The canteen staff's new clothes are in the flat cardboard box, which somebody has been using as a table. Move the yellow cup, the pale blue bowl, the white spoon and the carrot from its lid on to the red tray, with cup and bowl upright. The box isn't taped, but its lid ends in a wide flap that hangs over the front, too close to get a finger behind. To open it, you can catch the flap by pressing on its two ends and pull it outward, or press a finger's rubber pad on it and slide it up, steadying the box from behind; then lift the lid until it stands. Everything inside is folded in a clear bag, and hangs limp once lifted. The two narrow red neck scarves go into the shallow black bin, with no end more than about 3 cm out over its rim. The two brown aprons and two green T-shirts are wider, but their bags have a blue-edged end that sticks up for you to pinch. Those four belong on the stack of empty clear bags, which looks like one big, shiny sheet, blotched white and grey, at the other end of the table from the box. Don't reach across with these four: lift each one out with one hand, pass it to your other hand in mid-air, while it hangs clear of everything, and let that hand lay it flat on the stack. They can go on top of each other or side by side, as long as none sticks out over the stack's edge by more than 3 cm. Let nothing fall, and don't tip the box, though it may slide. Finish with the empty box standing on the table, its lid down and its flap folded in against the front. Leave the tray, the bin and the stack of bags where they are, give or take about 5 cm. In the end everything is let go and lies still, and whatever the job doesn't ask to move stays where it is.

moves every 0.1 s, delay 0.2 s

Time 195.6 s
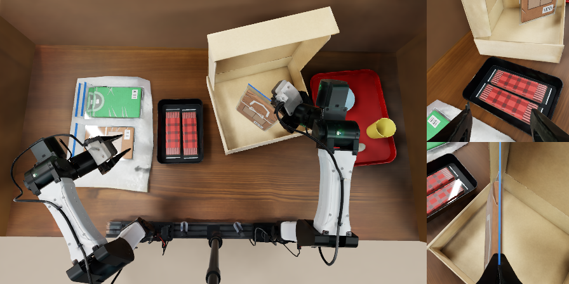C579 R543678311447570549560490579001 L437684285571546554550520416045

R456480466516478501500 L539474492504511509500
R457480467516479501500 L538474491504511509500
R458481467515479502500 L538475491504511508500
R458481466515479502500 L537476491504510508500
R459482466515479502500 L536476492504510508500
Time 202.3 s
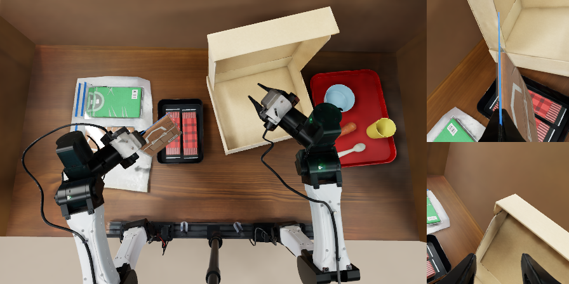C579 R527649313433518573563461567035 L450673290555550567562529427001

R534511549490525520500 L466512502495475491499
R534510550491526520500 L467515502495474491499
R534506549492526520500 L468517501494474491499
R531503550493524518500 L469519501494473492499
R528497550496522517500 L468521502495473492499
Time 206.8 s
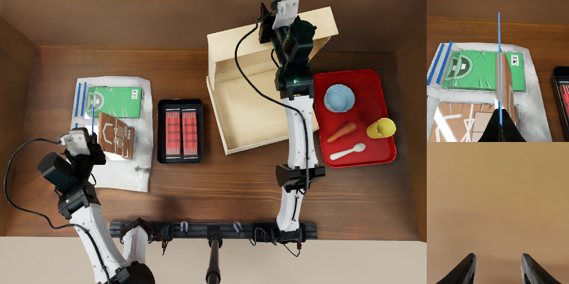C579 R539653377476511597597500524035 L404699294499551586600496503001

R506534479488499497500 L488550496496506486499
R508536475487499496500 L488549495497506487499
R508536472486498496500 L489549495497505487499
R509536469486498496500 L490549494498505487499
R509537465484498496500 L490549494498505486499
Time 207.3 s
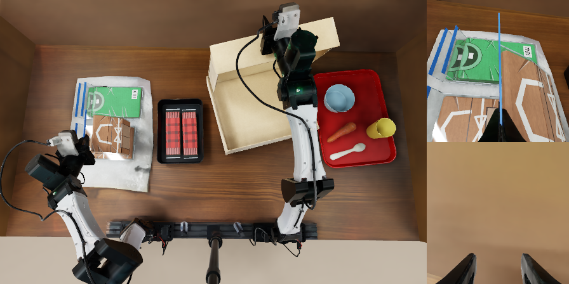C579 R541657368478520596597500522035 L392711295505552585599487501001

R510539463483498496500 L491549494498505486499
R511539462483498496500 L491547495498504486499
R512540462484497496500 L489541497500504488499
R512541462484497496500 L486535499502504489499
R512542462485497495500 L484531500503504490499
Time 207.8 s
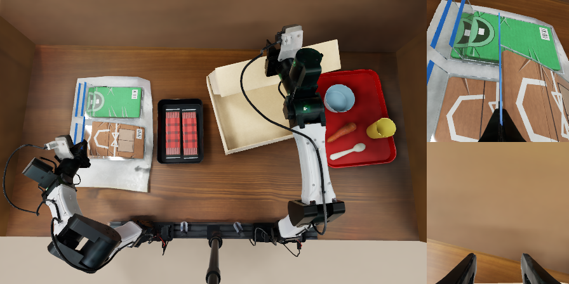C579 R544663353479534592598500522035 L383728294512555583597476502001

R512540463485498495500 L483531500503503490499
R512533462487498496500 L482531499503503490499
R514522460491498496500 L482532499502503490499
R514518459493498497500 L491522499502503492499
R514518459493497497500 L502513498502502493499
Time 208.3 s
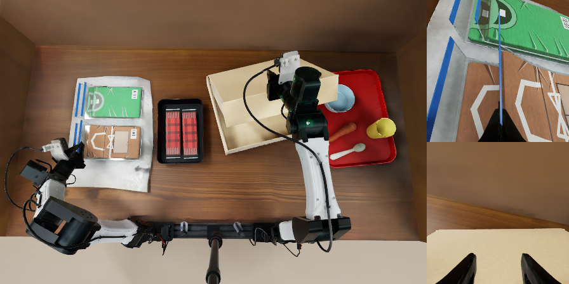C579 R547680338481555581597501522035 L373741294518553583594467501001

R513521461493497497500 L509506498502502494499
R512525462493497497500 L509506498502502494499
R511528463493497497500 L509506497502502494499
R511529464493498497500 L509506498502502494499
R510531467494498497500 L509506498501502494499
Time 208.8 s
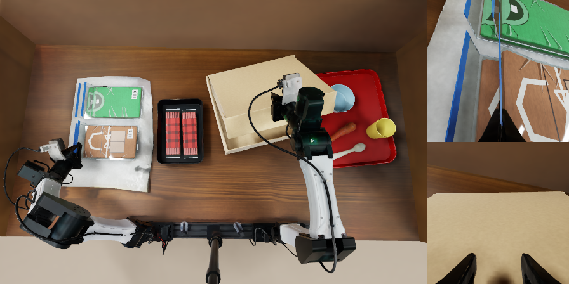C579 R552690324482564574597501522035 L370744295519552583594466500001

R509533469495498498500 L508506498500501495499
R508536474497498498500 L506505498500501496499
R507537479498498499500 L504504498
R506539482499497499500 L504504498
R506540483 L502502498
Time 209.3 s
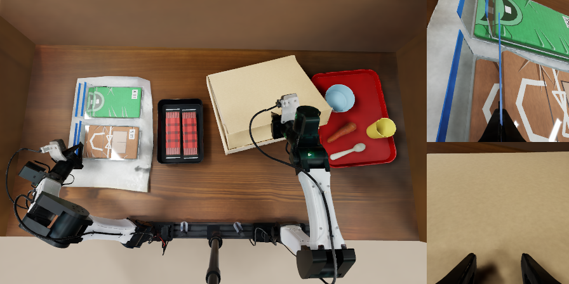C579 R554704313484571569598501522035 L371745295522550584593462497001

R505541483 L501502499
R504541484 L501501499
R503538485499498500500
R502534487
R502529489
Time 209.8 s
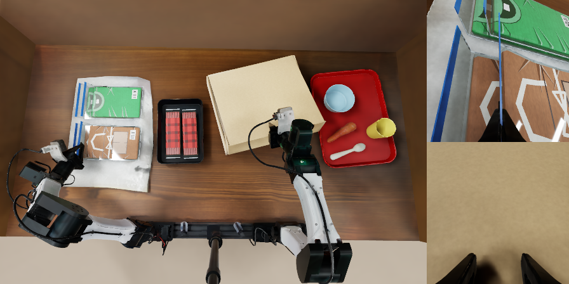C579 R556720309484571569597500522035 L372745294523549584592461497001

R502521491
R502521491497498500500
R502520493498498500500
R502522492497498500500
R503522492497498500500
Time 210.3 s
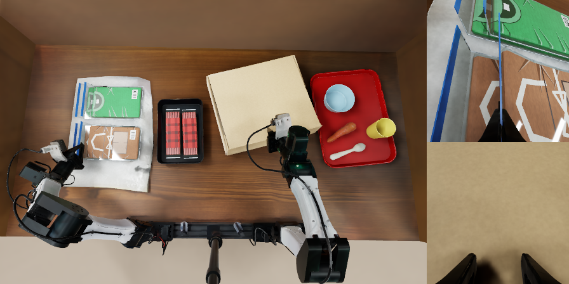C579 R556729306484570570597500522035 L372745294523550584592461497001

R503520493497498500500
R502519492498497500500
R502518492498497500500
R502518492497497500500
R501515493497498500500
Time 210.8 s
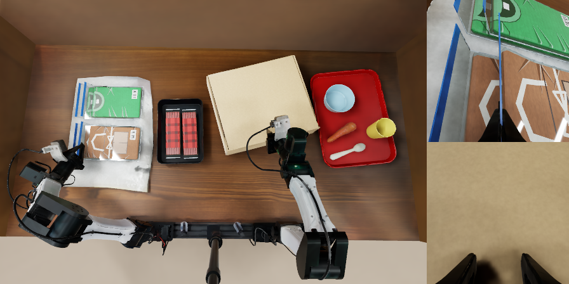C579 R556733306484570569597500522035 L372746294524550584592461497001

R501513493498498500500
R501510493
R501510493498498500500
R501509494498498500500
R501509494498498500500
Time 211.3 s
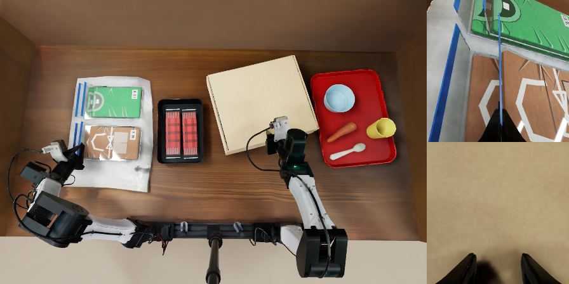C579 R556735306484570569597500523035 L372746294524550584592461497001

R501507495
R500504497
R500502498
R500502498
R500502498
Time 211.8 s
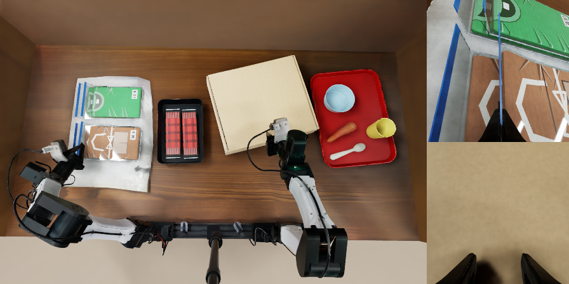C579 R556737304483571568597500524035 L372746294524550584592461497001

R500502498
R500502498
R500502498
R500502498
R500502498
R500502498 L500500500499499501540
R500502498 L500500500499499501540
R500502498 L499500500500500501528
R500502498 L498497501500500501506
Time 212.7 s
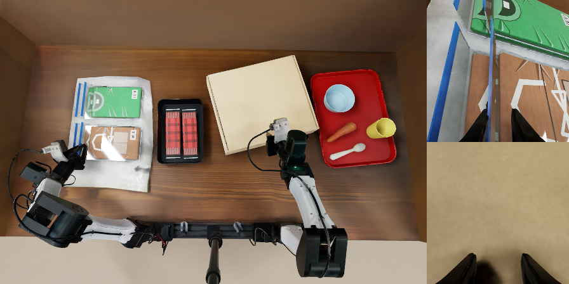C579 R556737304483571568597500525035 L372746294524550583592461497017

R500502498 L498497501
R500502498 L498497501
R500502498 L498497501
R500502498 L498497501
R502490491 L494485498
R505478484 L490474495
R508471475502500500500 L483461494503500504500
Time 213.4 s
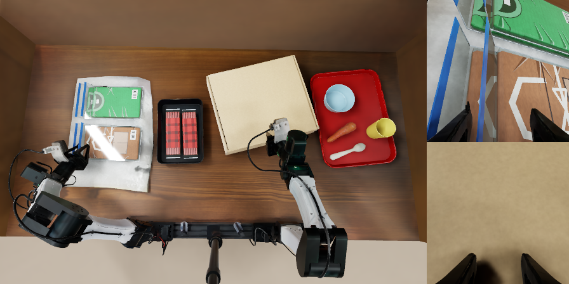C579 R556737304483571568597500525035 L373747293524551583591459498045

R509466475508500501500 L479454494504500507500
R509466472512499501500 L482454491505501507500
R508471470511499501500 L485457489505501506500
R504479481509498501500 L489468493505502506500
R503481484508498501500 L492471493505502506500
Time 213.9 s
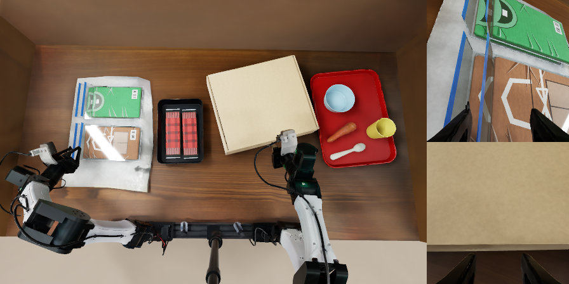C579 R560730291483571569597502522035 L369736289524553581590456501045

R503483483507498501500 L496474491505502505500
R504482482508498501500 L495473489505502505500
R502482489508498500500 L494475493506502506500
R499487495505497500500 L494476495506502506500
R498490499503498500500 L497479495505502504500
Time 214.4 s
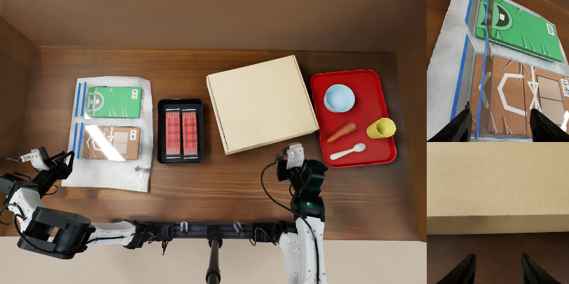C579 R563726282482565574598502522035 L367729284524553581590457501045

R499491501503498500500 L497479494505501504500
R499491502503499499500 L496480495505501505500
R499491502503499499500 L496480496505501505500
R499491502503499499500 L496481496505501504500
R499491502503499499500 L496481496505501504500
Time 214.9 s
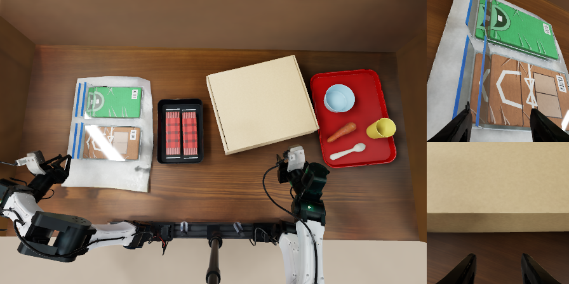C579 R562726281481564574597502524035 L367726280524553581591458500045

R499492502 L496482498505501504500
R499493502 L496483500505501504500
R500494502 L496485502505501504500
R500494502 L497486502505501503500
R500494502 L497486503505500503500
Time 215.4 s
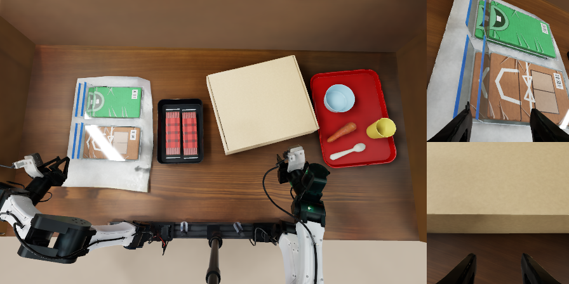C579 R562725281481564575597501524035 L367724278524553581591459500045

R500494502 L496487503505500503500
R500495502 L498489502504500502500
R500498501 L498493501
L499497501
hold
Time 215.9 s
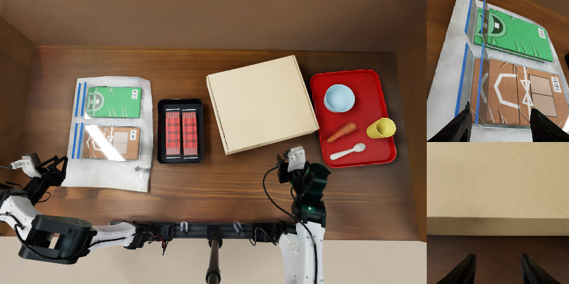C579 R562724281481563575597501525035 L366722279523551583592460498045

hold
hold
hold
hold
hold
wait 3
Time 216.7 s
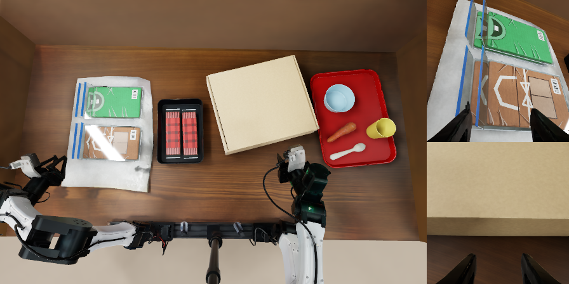C579 R562723281481563575597501525035 L366721279523550584592461498045

hold
hold
hold
hold
hold
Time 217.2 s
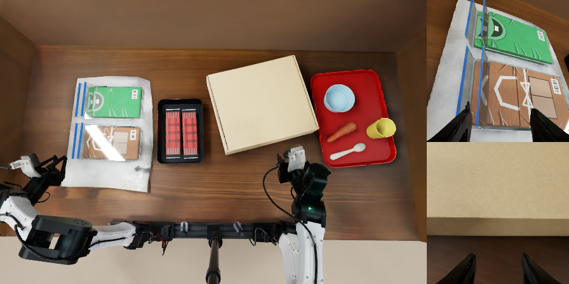C579 R562723281481563575597501525035 L366721279523549584592461498045

done
